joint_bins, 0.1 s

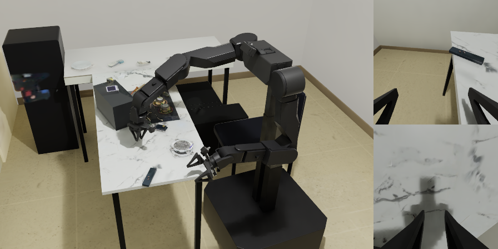R joints -80 4 118 -28 -4 61 -17, 612 -129 56, 9 7 -99, 85 51 12, 29. L joints -3 -4 2 104 6 -1 -32, 449 233 75, 94 0 -35, 1 -100 2, 99. Camera 905 1429 1213, -28 -78 -56, -94 34 0

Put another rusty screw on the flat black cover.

127 130 133 121 143 124 119 78 128 128 128 128 128 128 128 252
